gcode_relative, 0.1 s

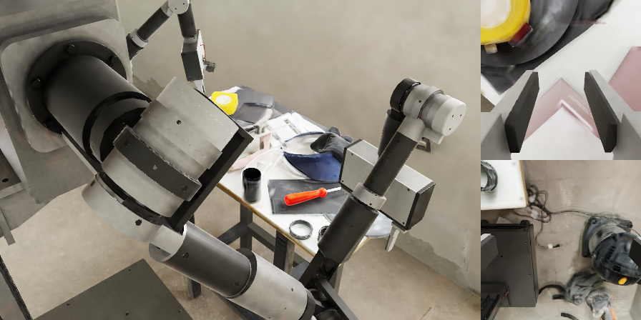R 397 -421 166, 0 0 -100, -2 -100 0, 82. L 487 265 127, 10 -8 -99, -61 -79 0, 28. Camera -158 -720 795, 49 61 -62, 78 -63 0

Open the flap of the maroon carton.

T2 G91 G1 X-1.2 Y1.5 Z-7.3 A0.2 B0.2 C0.2 S0.0
